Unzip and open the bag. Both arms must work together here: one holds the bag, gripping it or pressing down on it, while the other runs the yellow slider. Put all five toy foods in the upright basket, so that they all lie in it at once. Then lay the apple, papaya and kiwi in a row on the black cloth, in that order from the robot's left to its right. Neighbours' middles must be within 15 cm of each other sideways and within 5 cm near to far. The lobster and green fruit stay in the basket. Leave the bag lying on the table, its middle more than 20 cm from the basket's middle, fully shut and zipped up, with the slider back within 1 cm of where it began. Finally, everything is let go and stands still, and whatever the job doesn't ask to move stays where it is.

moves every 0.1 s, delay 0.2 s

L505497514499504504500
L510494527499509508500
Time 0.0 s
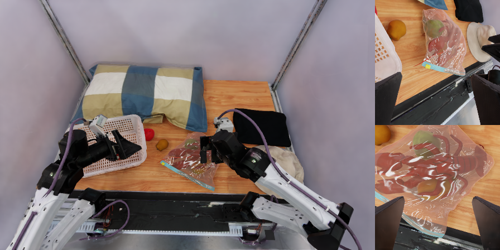C557 R528681335475569568597513522093 L454668334565538566568432472092

L514490538499512511500
L518480542502517512500
L518473541506521512500
L514473528507519509500
L514473523508521510490
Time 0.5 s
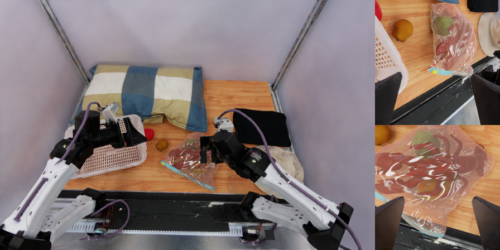C557 R528681335475569568597513522093 L458671345565553555573437474092

L514476518506523511490
L515475516506525513484
L516477513506527513491
L514481502506528514487
L512481496507529514492
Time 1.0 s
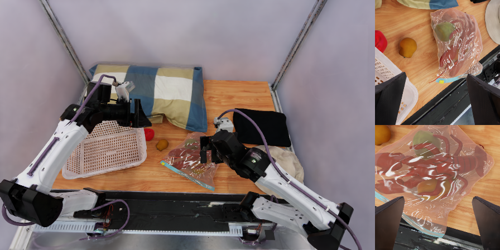C557 R528681335475569568597513522093 L463664359567561542574449456077

L511482492507529514488
L509484488508528514493
L507487484508528514489
L505490481509527515493
L502492480509527516490
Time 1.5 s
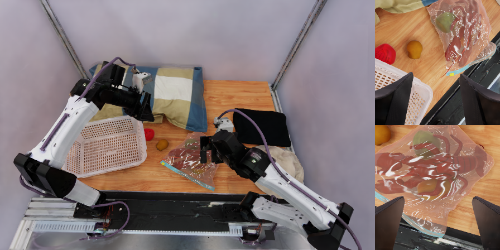C557 R528681335475569568597513522093 L468658361567570527564465431060

L501494480510526517494
R490503510493505499500 L500495480511525517490
R480505519486509498500 L499497479511525517494
R477506524480512499500 L498498479512524516490
R478504526477514501500 L499499480512524516494
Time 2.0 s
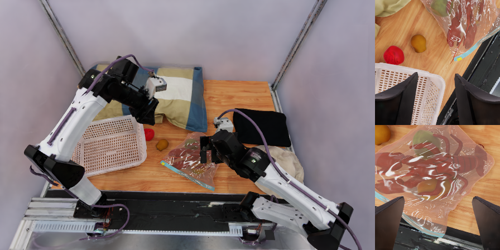C557 R527682336477571567597512521093 L471656355560579515544484411046

R487500517478514504495 L499503480512523516490
R493493509480514506495 L500504480512523515494
R494492503480514507494 L500507480512523515490
R496497499478514506500 L499509480512522515493
R498498497477515506500 L497514478512522516489
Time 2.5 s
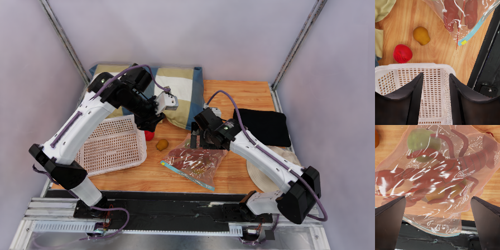C557 R521687345489588547599512501088 L474657348549587510518501402033

R498497496477515506500 L496514477512522516493
R498496496478516507500 L495513478513521515489
R498495495479516507500 L497511481514521513493
R497501496479516508495 L498514484515521513490
R497506498479517508495 L500515486515521513494
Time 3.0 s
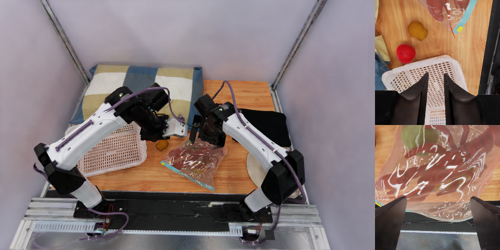C557 R521689347490597524597515480086 L476666339532594507488512401017

R496519499484514506500 L502516489515520513492
R495529500489510504500 L503517490515520513500
R495528496495505502500 L503518493515520513493
R497527494497503501500 L503520494515520513500
R496523495 L504522496515520512500
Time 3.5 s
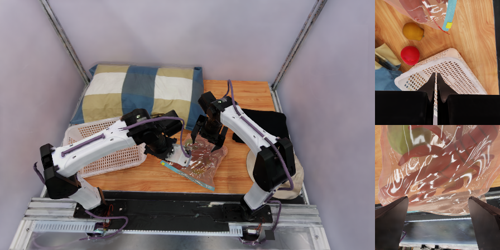C557 R521696347488599506591514461082 L477676331516598513460518410001

R495521497 L505524498515520512500
R494514498 L504528499514519512500
R494509498 L504528501512517510500
R495508498 L503527502510514509500
R495508498 L503519504508510506500
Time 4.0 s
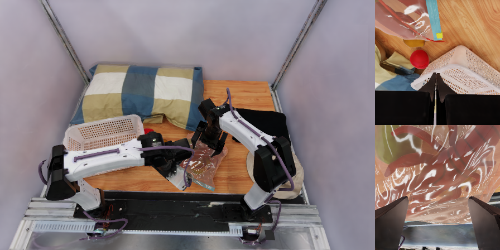C557 R522703346488599505590513459082 L479688326504597524436521426000

R495508498 L503515505506507504500
R495508498 L502513505504505503500
R494508498 L500513504503503503500
R495508498 L499513503502503503500
R495508498 L499512503502502503500
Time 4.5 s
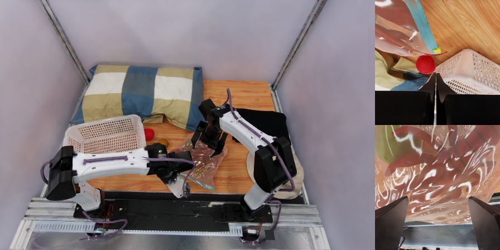C557 R522703346488599505590513459082 L479696327502596529428522434000

R495508498 L498510502501502502500
R494508498 L498510502501502503500
R494508498 L497510502501502503500
R495508498 L497508502501502503500
R495508498 L497505502501502503500
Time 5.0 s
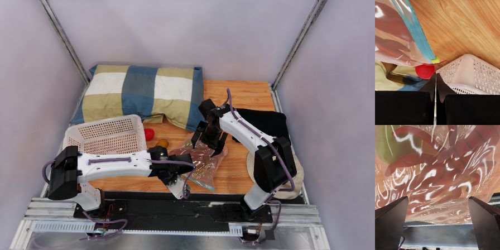C557 R522703346488599505590513459082 L480700327501595530428521435000

R494508498 L497502502501502503500
R495508498 L497501501501502503500
R495508498 L497501501501501503500
R494508498 L496501501501501503500
R494508498 L496501501501501503500
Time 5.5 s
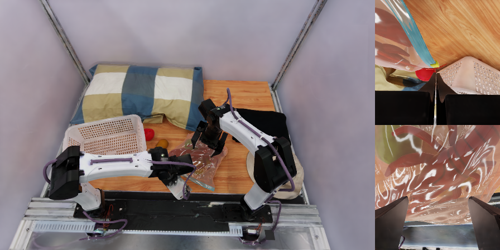C557 R522703346488599505590513459082 L480701327501595530427521435000

R495508498 L496500501
R495508498 L497500500
R494508498 L497500500
R494508498 L497500499
R495508498 L498500499
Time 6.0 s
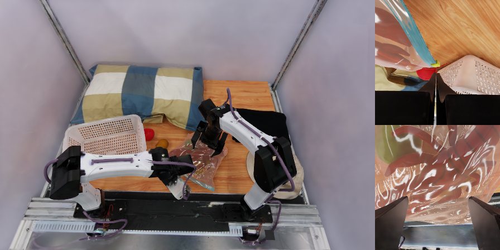C557 R522703346488599505590513459082 L480702328500595531426521436000

R495508498
R495508498
R495508498
R494508498
R494508498
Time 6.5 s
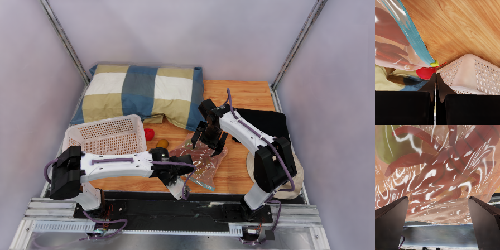C557 R522703346488599505590513459082 L479702328499595531426520436000

R495509498 L501504500
R495510498 L502508501
R495510498 L502508500
R495510498 L503509501
R495510498 L505508502
R494510498 L506508502500500497500
R495510498 L506509502
R495510498 L506509503500500497500
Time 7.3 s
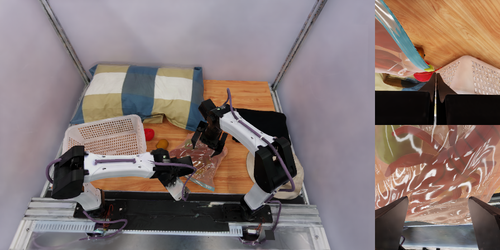C557 R522703346488599506590513459082 L478705327497595530425518436000

R494510498 L506508502500500497500
R494510498 L506507502500500497500
R495510498 L506507501500500497500
R495510498 L506507501499500497500
R495510498 L507507501499500497500
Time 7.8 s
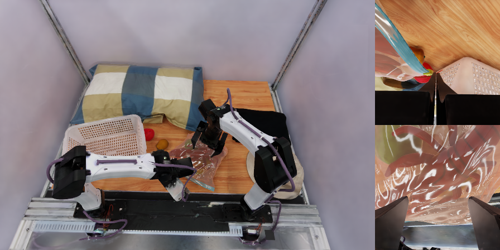C557 R522703346488599506590513459082 L478706327497595531425518436000

R495510499 L507507500499500497500
R495510498 L507507500499500496500
R495510499 L506507500499500497500
R495510499 L505506500498500497500
R495510500 L504506499498500498500
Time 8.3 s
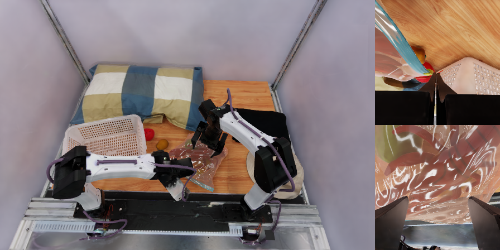C557 R522703345487599505590514459082 L478706328497594533425520437000

R495510501 L504505499
R495510501 L503505499
R495510501 L503505499
R495510501 L503505499
R495510501 L503505499
R495510501 L503505499
R495510501 L502505499
R495510501 L502505499
R495510501 L502505499
R495510501 L502505498
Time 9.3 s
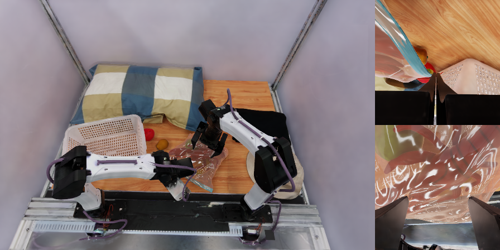C557 R522703345487599504590514459082 L479706328499594533425521437000

R495509501 L502505498
R495510501 L510505496497502498500
R495509501 L518505493496504496500
R495509502 L529507487495506495500
R495510502 L538508482494508493500
R495510502 L544508478493509492500
R495509502 L547508476492509491500
R495510502 L547508476491508491500
R495510502 L548508476491508491500
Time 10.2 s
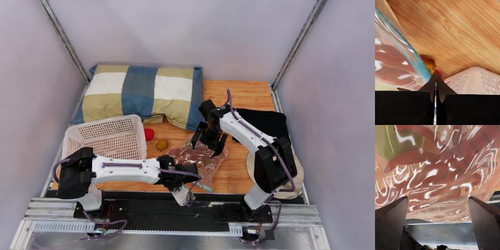C557 R522703345487599504590514459082 L487707324504595532421522443000

R495510502 L547508477491508491500
R495510502 L547508477492508491500
R495509502 L546508477492508492500
R495509502 L546508478493508492500
R495509502 L545508479493508492500
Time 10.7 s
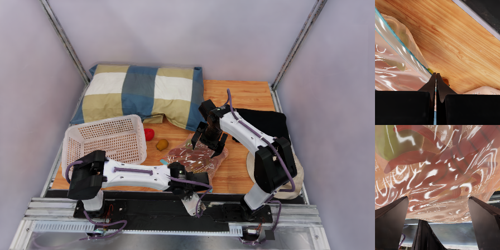C557 R522703345487599504590513459082 L501709316513596526417525450000

R495509502 L544508480494507493500
R495509502 L543508481494507493500
R495509502 L543507482494508494500
R495509502 L541507483495508494500
R495509502 L538507485495507495500
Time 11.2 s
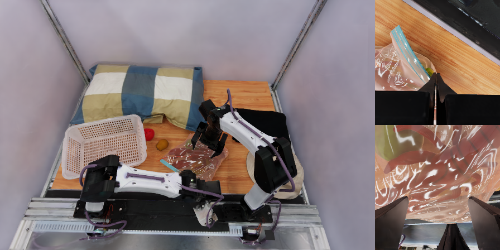C557 R522703345487599504590513459082 L516712307523596518415529457000

R495509502 L529506491497505496500
R495509502 L524505493497504497500
R495509502 L520504496498503498500
R495509502 L516504498
R495510502 L511503500
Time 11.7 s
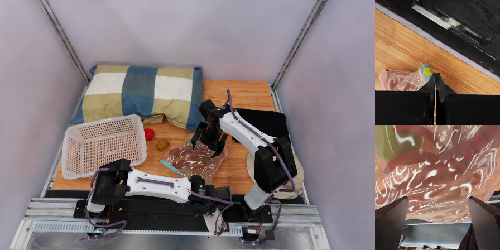C557 R522703345487599504590513459082 L527713301531595510413532463000

R496510502 L507502499
R497510502 L505501499
R497511502 L505501499
R497511502 L504495499
R497510502 L504489498
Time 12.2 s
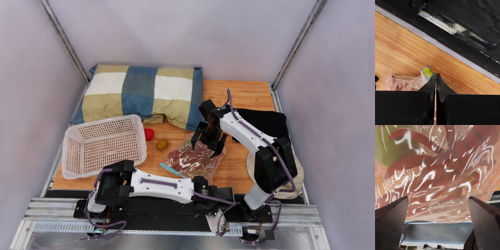C557 R521703345486599504590514459082 L530714301531594510413533464000

R497510502 L503484498
R497510502 L503478497
R497511501 L503479497
R498511499 L504482497
R499511499 L502485498
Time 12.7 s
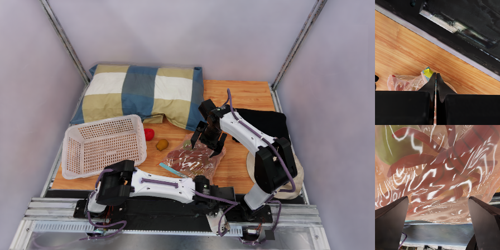C557 R521702345485599505590516459082 L530713301530595510412531464000

R499511499 L502486498
R499511499 L503485498
R499511499 L503485498
R499511499 L503486498
R499511499 L501490499
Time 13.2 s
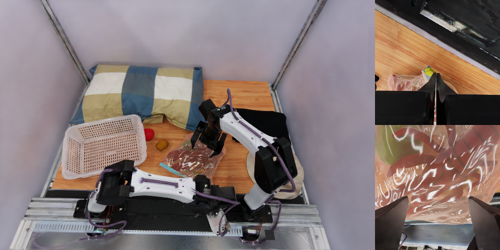C557 R521702345485599505590516459082 L530712301529595509412531464000

R499511499 L499493500
R499511499 L500493500
R499511499 L501493499
R499511499 L502493500
R499511499 L502494500
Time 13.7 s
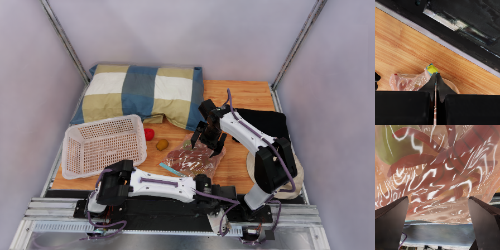C557 R521702345485599505590516459082 L530711300529595509412531464000

R499511499 L501494501
R499511499 L501495500
R499511499 L501495500
R499511499 L501497500
R499511499
R499511499
